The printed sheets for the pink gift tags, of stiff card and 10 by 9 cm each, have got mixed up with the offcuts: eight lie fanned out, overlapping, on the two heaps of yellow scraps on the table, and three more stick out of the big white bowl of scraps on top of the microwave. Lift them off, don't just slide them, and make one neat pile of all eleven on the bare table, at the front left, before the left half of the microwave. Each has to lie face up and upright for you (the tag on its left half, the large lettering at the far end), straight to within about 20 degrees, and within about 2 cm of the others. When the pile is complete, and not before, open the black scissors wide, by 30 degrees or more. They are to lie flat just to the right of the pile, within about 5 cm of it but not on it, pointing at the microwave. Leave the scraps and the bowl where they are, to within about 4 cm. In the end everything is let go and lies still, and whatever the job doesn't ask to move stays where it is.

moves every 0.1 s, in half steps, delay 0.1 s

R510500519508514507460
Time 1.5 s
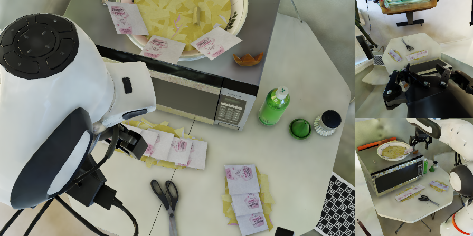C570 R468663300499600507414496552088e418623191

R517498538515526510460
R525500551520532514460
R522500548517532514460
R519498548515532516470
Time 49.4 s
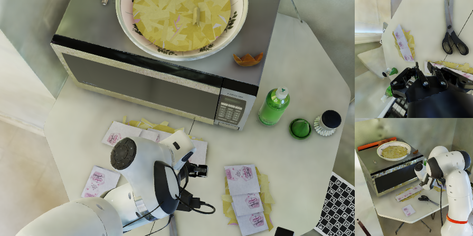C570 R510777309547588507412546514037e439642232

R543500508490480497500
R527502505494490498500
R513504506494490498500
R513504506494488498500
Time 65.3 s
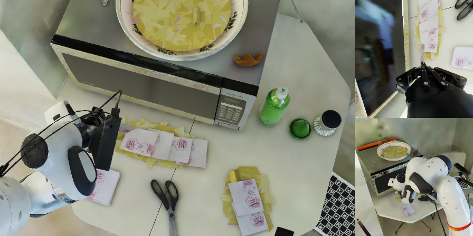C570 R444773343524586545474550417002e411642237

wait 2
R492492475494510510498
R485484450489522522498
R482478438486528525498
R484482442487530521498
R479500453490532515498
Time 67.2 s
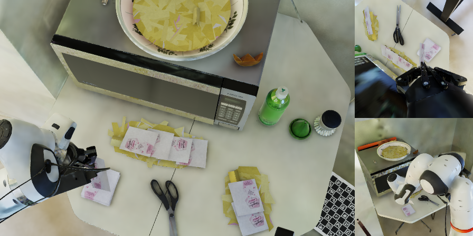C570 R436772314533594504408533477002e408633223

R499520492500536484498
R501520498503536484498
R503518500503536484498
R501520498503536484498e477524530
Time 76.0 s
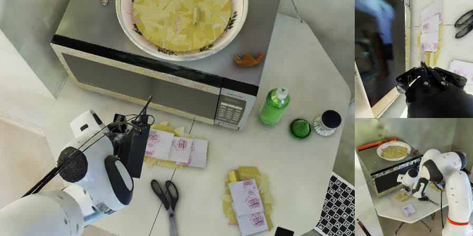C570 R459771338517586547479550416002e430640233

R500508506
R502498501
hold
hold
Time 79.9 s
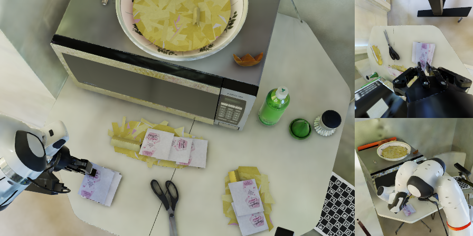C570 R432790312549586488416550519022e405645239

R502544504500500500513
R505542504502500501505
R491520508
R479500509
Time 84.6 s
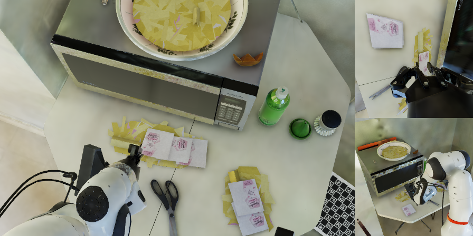C570 R467779319514587547524450583036e434639230

R493498502
hold
R504498498
hold
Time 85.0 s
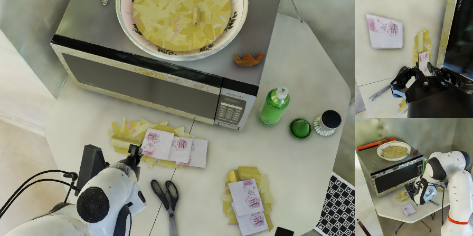C570 R467779319514587548524450583036e435640230

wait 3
R507518511498498499500
R514534520500494497500
R521546528500490494500
R522546527500490494500
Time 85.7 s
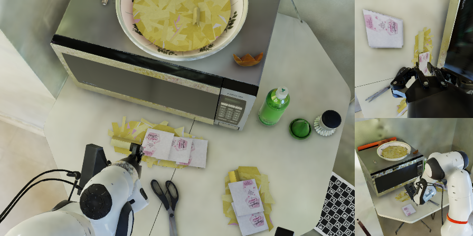C570 R468783321514587547521451584036e436643233

R516548530
R513556537
R511558536
R511548533
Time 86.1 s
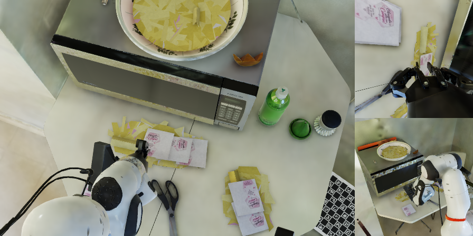C570 R471794327514587547517451586036e439651241

R509526523
R506516521
R502510510501502498464
R502504501501502498464
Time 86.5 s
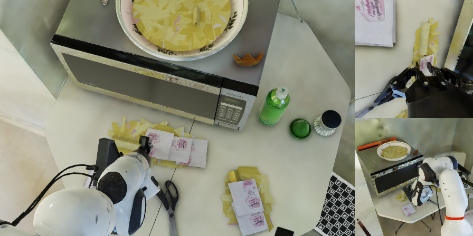C570 R472799331514587547517451585035e441657246

R500496500501500498466
R502488501500500500476
R505468510500500500483
R503458515499500502485
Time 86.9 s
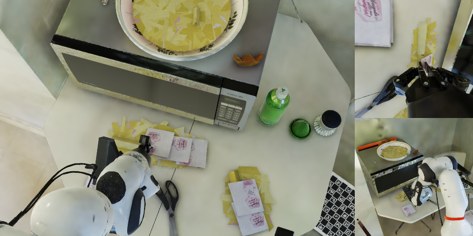C570 R473796332515586548517449585014e440656245

R504450530499500502487
R506456536497500500491
R505448534497500500495
R502438523
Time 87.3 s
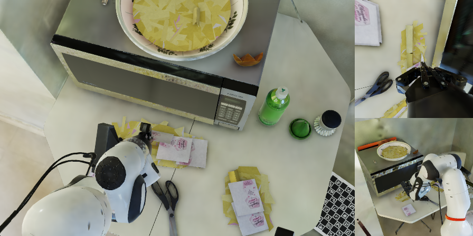C570 R474786338515586548517450585002e440650240

R499420489
R494416461
R490454462
R496488486
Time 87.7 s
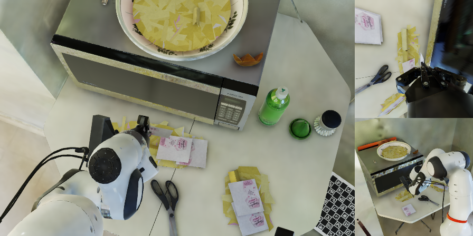C570 R473770336515587548518450585002e439642231

R500512506
R502508507
R502496501
R501496498
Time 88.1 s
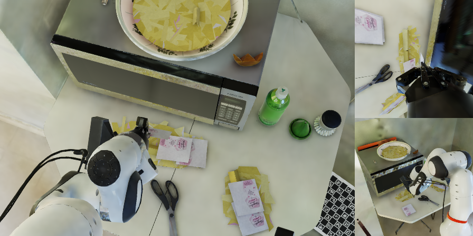C570 R473771336514587548518450585002e439641230

hold
hold
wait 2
R478496486499500502499
R455494469496500502499
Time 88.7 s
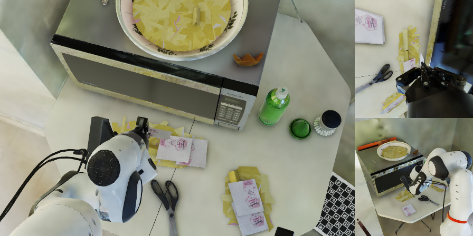C570 R473771335514587547518451585002e438640229

R439490461495500503499
R443490462495502503499
R451494466495502503499
R449496464493500502498
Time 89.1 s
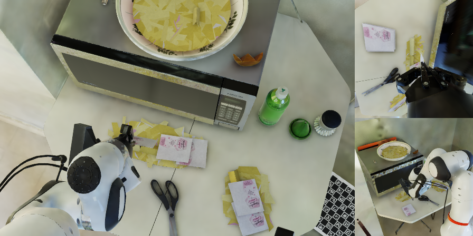C570 R462769328513589545519454587002e432635225

R446494464493500502498
R448492463495502503499
R448496463495502503499
R448498463495500503498
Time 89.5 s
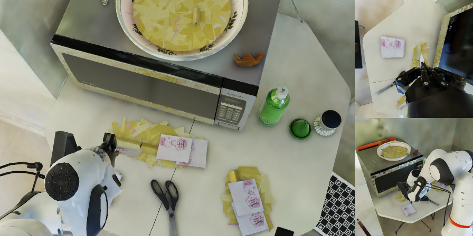C570 R451768321511591541520458589002e426632219

R448500466493500502498
R448500463493502502499
R448506463493502502499
R449510464
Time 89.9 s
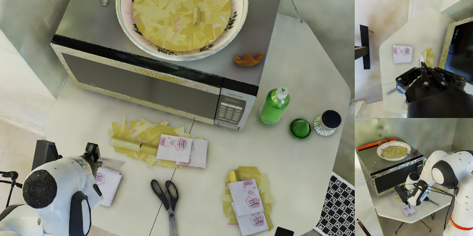C570 R439768314509593536521462590002e422629215

R459528470496500502498
R467540477495500503499
R484548491
R495550503
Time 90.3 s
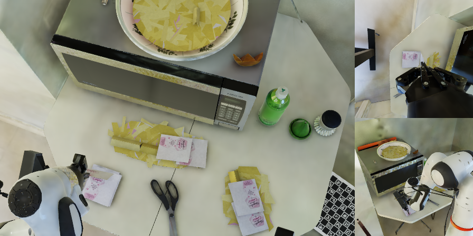C570 R432774307508594533521466592002e419629216

R500538506
R502526504
R498512493501500498514
R496510483501500498512
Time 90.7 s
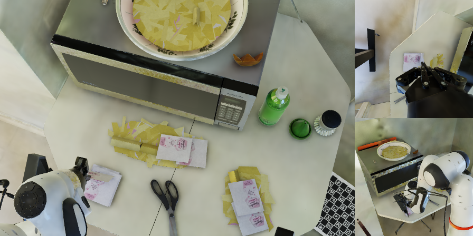C570 R431781307507594533521466592003e418633223

R489526467500500500519
R490540460500500500510
R495556469500500500517
R494564482502500501509
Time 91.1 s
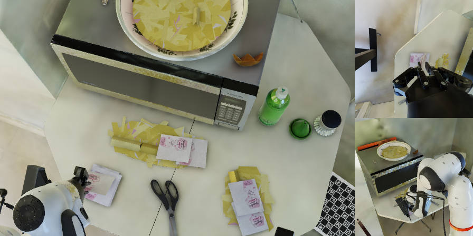C570 R430787300508594533521467592023e413635227

R501560498500502500513
R502552504503500500505
R495524496
R493502481
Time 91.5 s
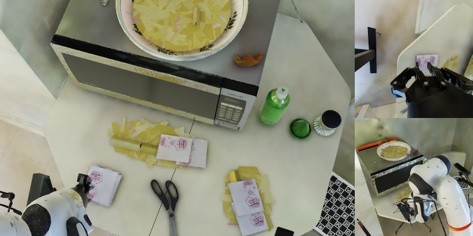C570 R429798299508594533521466592036e409642237

R492456475
R494424479
R497444485
R499482492
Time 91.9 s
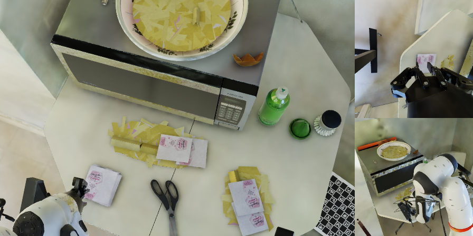C570 R428789295507594534521465591036e409637230

R502512501
R500508506
hold
hold
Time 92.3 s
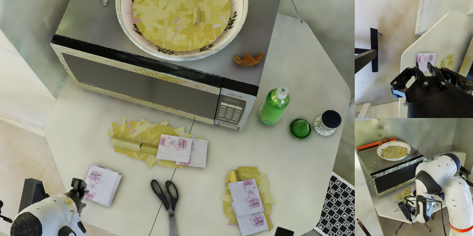C570 R428789294508594534521465591036e410635227

hold
R519476508
R538452517504502498500
R556450521
R554470517504500498500
R554490520504500498500
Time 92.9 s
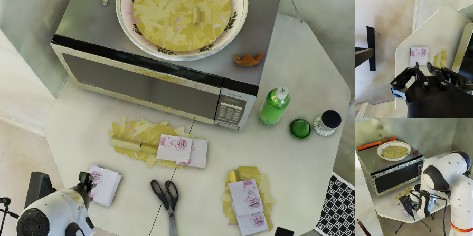C570 R436781298509593536522463590036e415631221

R559488527505500497500
R554492526504500498500
R557492525506500500500
R560494522506502500500
